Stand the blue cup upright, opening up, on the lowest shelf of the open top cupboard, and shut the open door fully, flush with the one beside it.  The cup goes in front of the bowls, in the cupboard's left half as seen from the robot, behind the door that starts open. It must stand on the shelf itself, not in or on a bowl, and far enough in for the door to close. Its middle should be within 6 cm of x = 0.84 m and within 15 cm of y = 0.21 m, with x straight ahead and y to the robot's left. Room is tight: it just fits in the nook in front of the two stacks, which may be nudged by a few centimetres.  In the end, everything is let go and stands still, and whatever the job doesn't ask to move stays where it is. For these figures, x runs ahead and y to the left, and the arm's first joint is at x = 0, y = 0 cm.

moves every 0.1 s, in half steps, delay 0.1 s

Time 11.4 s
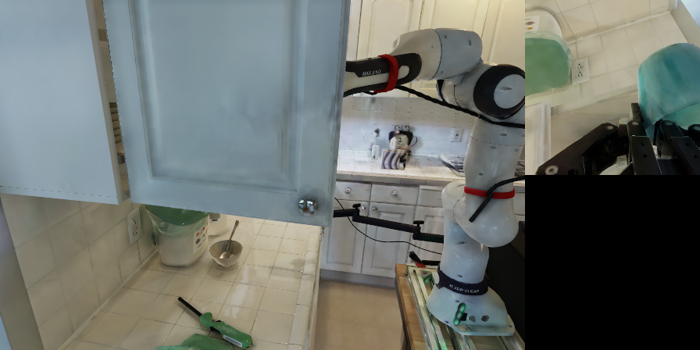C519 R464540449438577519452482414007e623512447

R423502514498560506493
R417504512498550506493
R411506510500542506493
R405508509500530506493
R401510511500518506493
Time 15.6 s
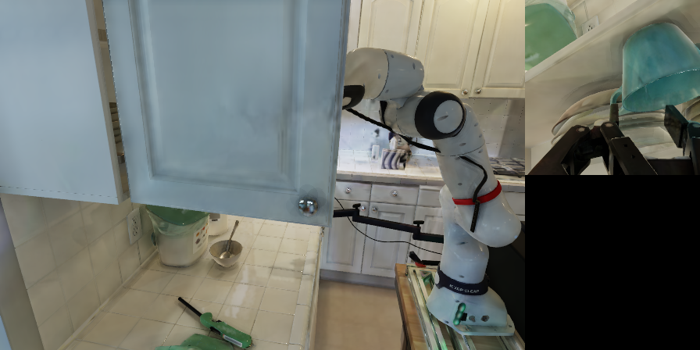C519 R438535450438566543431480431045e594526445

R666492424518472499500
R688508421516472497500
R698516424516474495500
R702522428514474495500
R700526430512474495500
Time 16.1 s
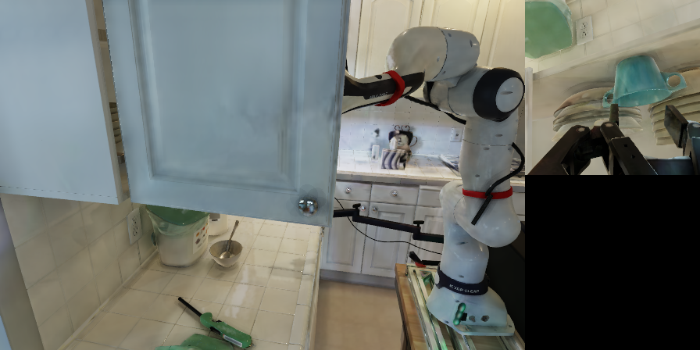C519 R462529433431561539443487419045e620514443

R698524432510476497500
R694524430508476498500
R692520428508478498500e686516511
R688518427506478500500e675526519
R686518429506480500500
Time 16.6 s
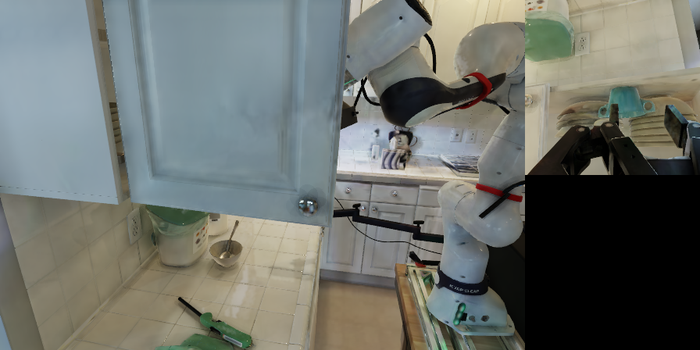C519 R498529413426558533456495410045e654512442

R684518435504482498500
R682518435506484498500
R676516427506486498500
R668516418506486498500
R639516397506494500500
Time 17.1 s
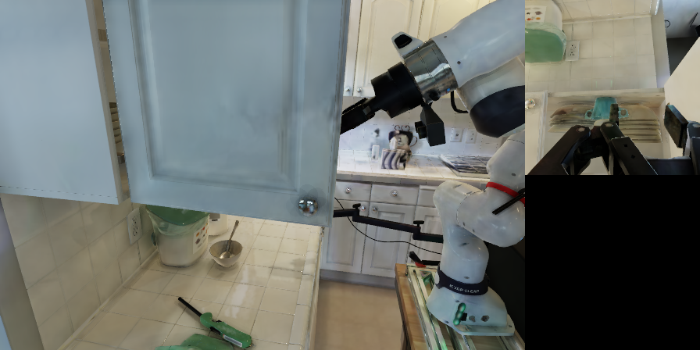C519 R527530397422556528465498406045e674517446

R610514377
R549514362500510502500
R497510354498518502500e425474398
R462506378496520500500e405468397
R443502405496518498500
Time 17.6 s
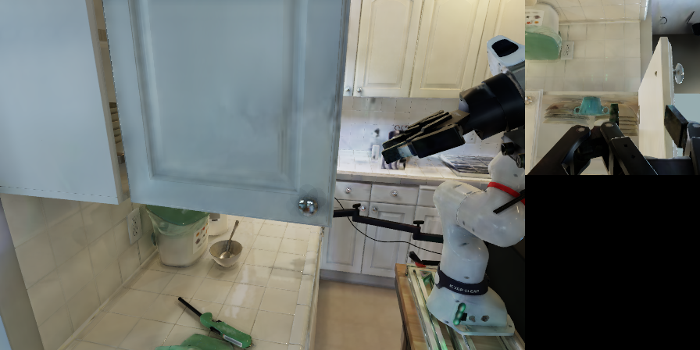C519 R546532373420551532464502407045e679520441

R447496445494512496500
R463492472494508496500
R479490487494504496500
R490492493
R494494496
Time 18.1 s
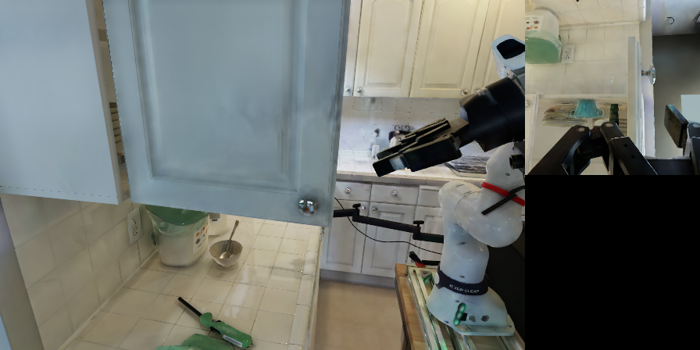C519 R540532364423553535459502409045e668517432

R496496498
R494498500
R494500500
R496502502
R498502500
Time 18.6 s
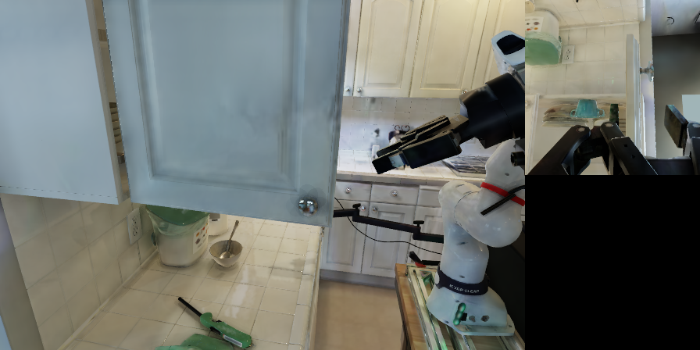C519 R539532364423553536458501409045e667516431

hold
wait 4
R489500475500504500500
R479500449500506500500
R450500429500508500500
R426500424498508500500
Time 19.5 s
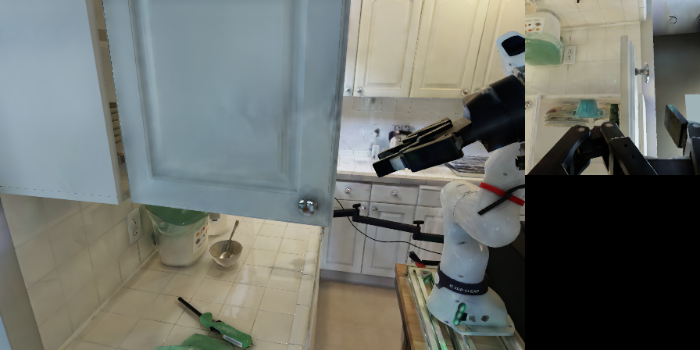C519 R538532359424552539456502410045e661516428

R429496442496506498500
R411494473492504496500
R402490501492502496500
R414492532494500496500
R435498555
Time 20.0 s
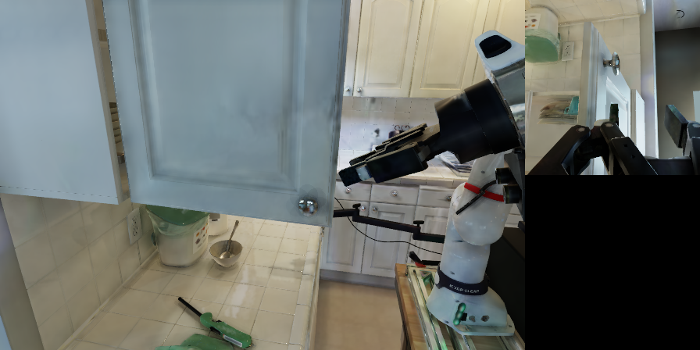C519 R522531356426552542451501413045e645514424

R474502569
R504506572502492500500
R529506598504490502500
R544498628506490506500
R544494662506490506500
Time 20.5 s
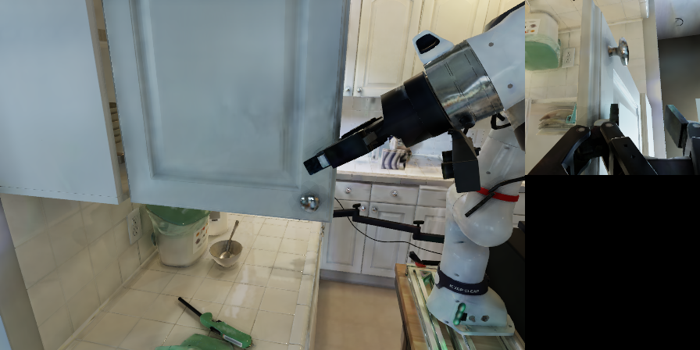C519 R517532367427557539453499412045e647513429

R539494686506490506500
R526498700506490506500
R514504701504488504500
R498512694502486502500
R487516686502484502500
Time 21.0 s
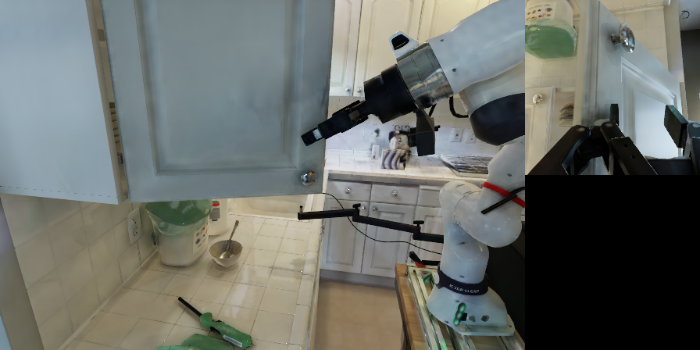C519 R519529399425554538455500411045e669516436

R469518673500484500500
R458520664500482500500
R440518653500482500500e495494528
R424518646502482500500e471486527
R407516635502482500500
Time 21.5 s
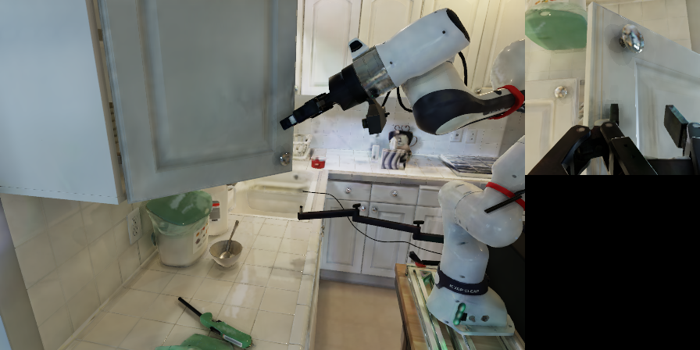C519 R509530435422553533461500408045e672516443

R391516629502484500500
R372514618502484500500
R356508609502484500500
R347504594502484500500
R342504580502484500500
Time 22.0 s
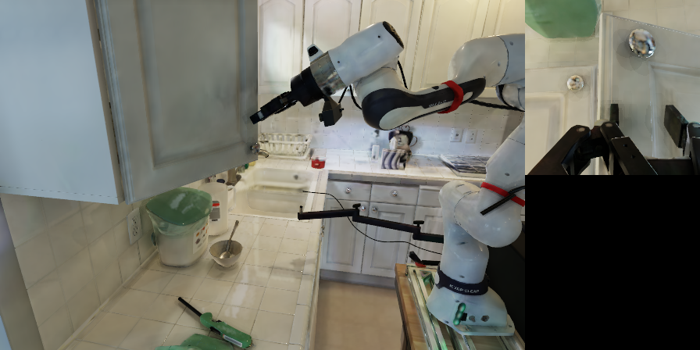C519 R492531457421553529466500406045e660513447

R342504566502484500500
R345504554502484500500
R366502533502486502500
R387498518502486502500
R414496506502490502500
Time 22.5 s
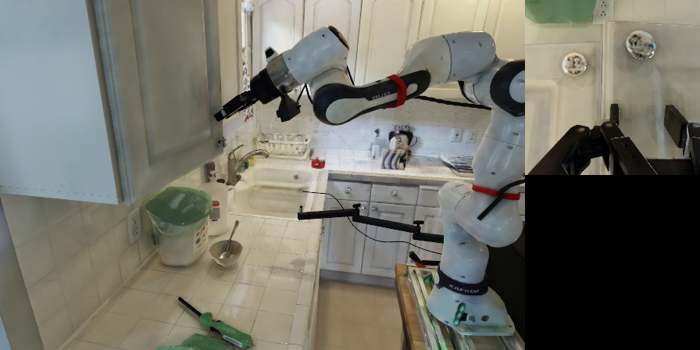C519 R469532470420555525470500404045e637510450

R434492501502490504500
R456492498504492504500
R472494495504494504500
R484496493502494504500
R490496493502494502500
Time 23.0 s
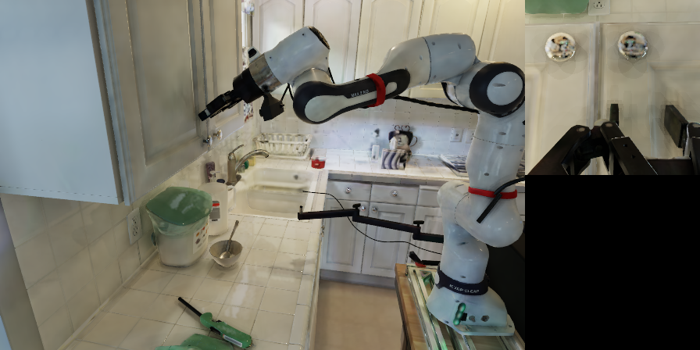C519 R460532472419555523472500404045e628511451

R492498494502494502500
R492500494502494502500
R492502494
R494502496
R496502498
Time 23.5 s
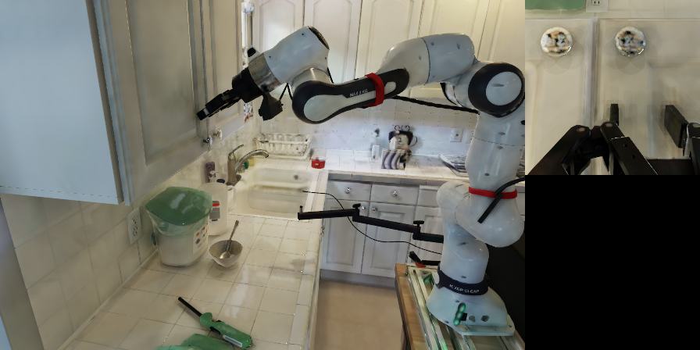C519 R459532471418554522474500403045e627511451

hold
hold
hold
hold
R526500493500500500539
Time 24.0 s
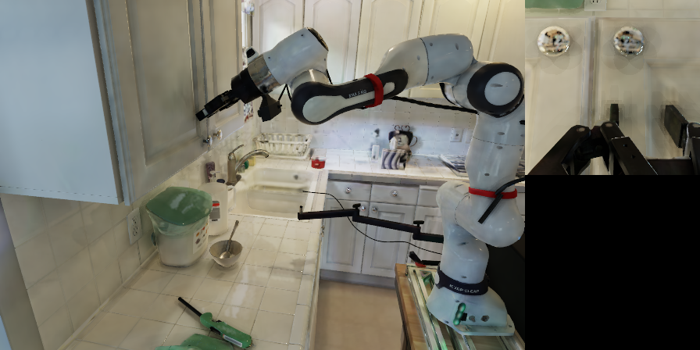C519 R458532471418553522475501403045e628511451

R551500489500500500539
R589500481500500500536
R623502474500500500528
R625504474500502500519
R615508476500502500511
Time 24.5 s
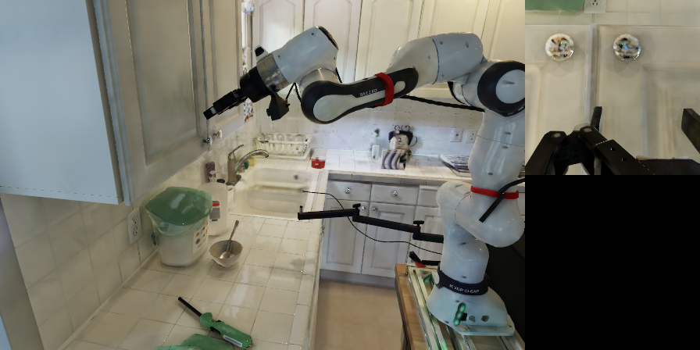C519 R466531469418553521476501403077e633511451

R585512484
R556516493
R534516500
R522516501500506498500
R516510503
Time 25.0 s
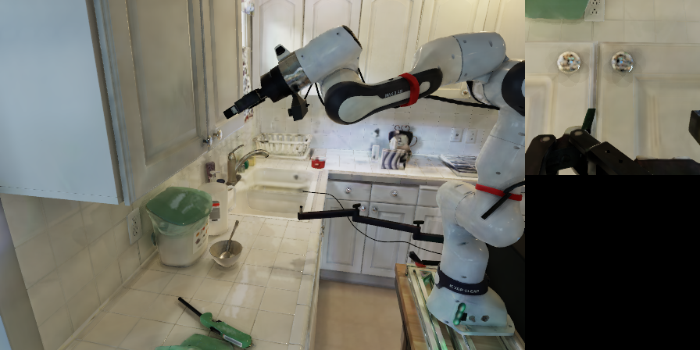C519 R476531466418553520477501403084e645510451

R512504503
R508498502
R504496502
hold
hold
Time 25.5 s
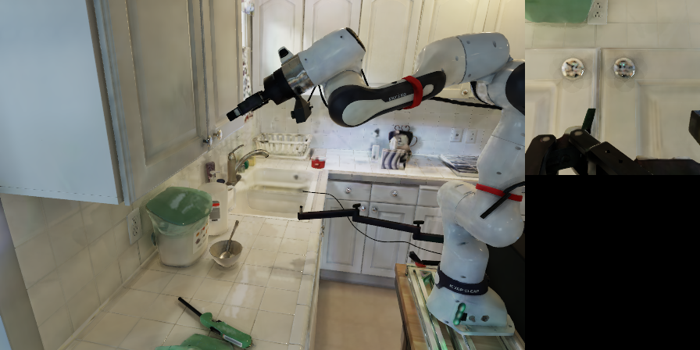C519 R478532466418553522475500403084e647510451

hold
hold
hold
hold
hold
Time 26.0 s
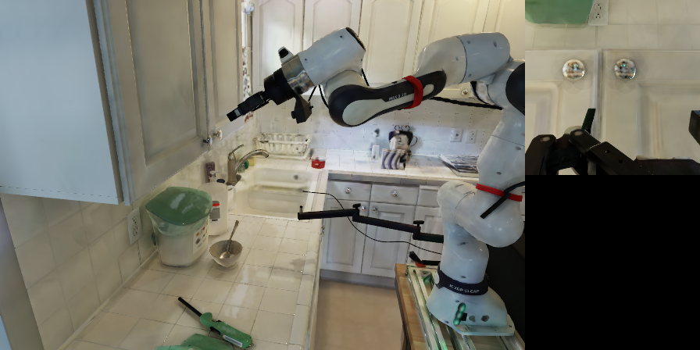C519 R478532466418553522475501403084e647510451

R496498500
R496498500
R496498500
R496498500
hold
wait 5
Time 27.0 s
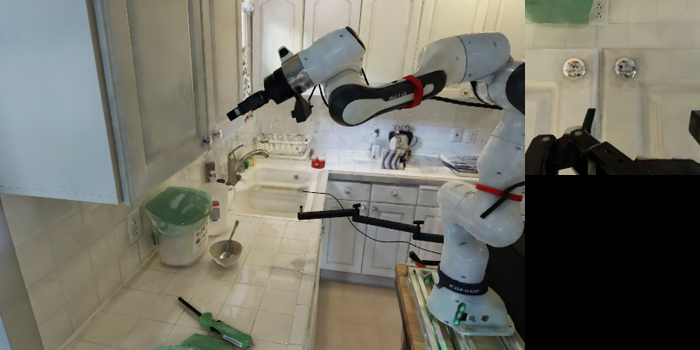C519 R478532466418553522474501403084e647510451

hold
hold
hold
hold
hold
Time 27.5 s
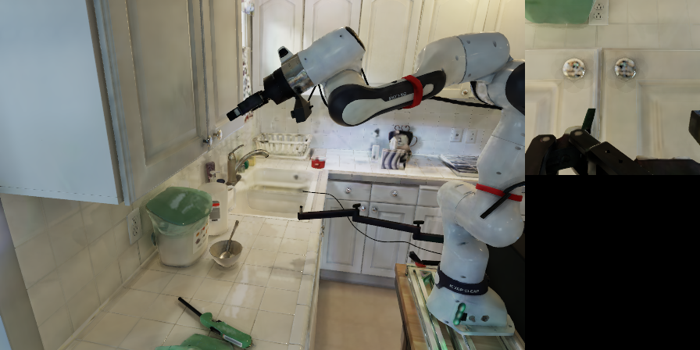C519 R478532466418553522474501403084e647510451

done
